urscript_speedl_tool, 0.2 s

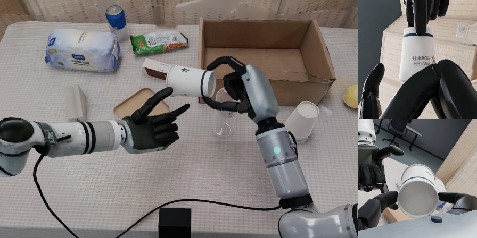R 44 463 387, -97 7 24, 18 -48 86, 54, tips -1 96 123, -13 138 143, -18 80 87, -32 84 75, -49 86 65. L -21 490 369, 58 -42 70, 32 91 28, 93, tips 25 73 138, 40 153 144, 31 82 79, 47 86 69, 60 82 58. Camera 729, -3 84 55, 100 4 0

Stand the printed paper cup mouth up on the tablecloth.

speedl(in_tool([0.001, 0.000, -0.002, 0.00, 0.00, 0.00]), a=5) # right
rq_move(123) # right
set_thumb([0.000, 0.000, 0.000]) # right
set_index([0.000, 0.000, 0.000]) # right
set_middle([0.000, 0.000, 0.000]) # right
set_ring([0.000, 0.000, 0.000]) # right
set_little([0.000, 0.000, 0.000]) # right
speedl(in_tool([0.005, -0.003, 0.069, 0.00, 0.00, 0.00]), a=5) # left
rq_move(27) # left
set_thumb([0.000, 0.000, 0.000]) # left
set_index([0.000, 0.000, 0.000]) # left
set_middle([0.000, 0.000, 0.000]) # left
set_ring([0.000, 0.000, 0.000]) # left
set_little([0.000, 0.000, 0.000]) # left
